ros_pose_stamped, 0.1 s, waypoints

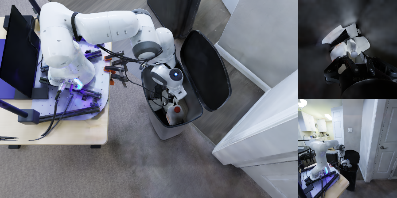R 472 -4 -356, -1 -3 -100, 14 99 -3, 51. Camera 336 -501 1206, 0 30 -96, 100 -1 0
pose: {position: {x: 0.4720, y: -0.0038, z: -0.3564}, orientation: {x: -0.070, y: -0.997, z: 0.015, w: 0.002}}
gripper: {position: 0.0513}

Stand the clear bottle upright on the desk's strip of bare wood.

pose: {position: {x: 0.4723, y: -0.0049, z: -0.3696}, orientation: {x: -0.078, y: -0.997, z: 0.017, w: 0.009}}
gripper: {position: 0.0503}
